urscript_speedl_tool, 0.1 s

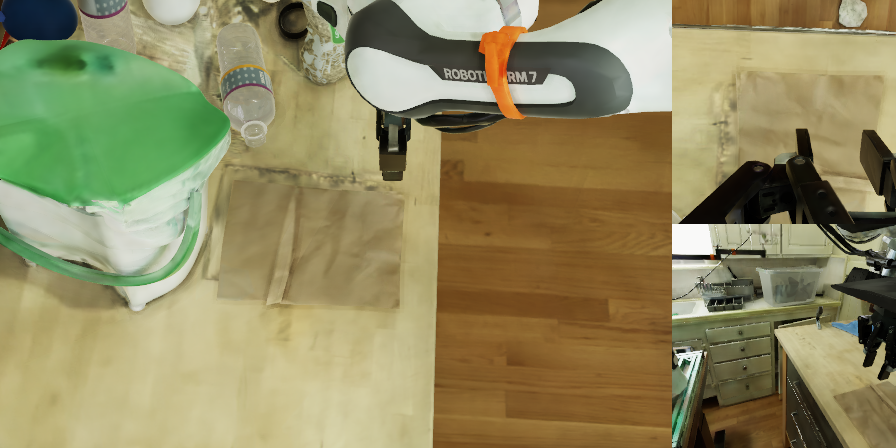R 62 976 804, 3 100 -2, -5 -2 -100, 36. Camera 1139, 0 81 59, 100 0 0

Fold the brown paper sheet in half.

speedl(in_tool([-0.127, -0.125, 0.191, 0.00, -0.02, 0.09]), a=5)
rq_move(152)
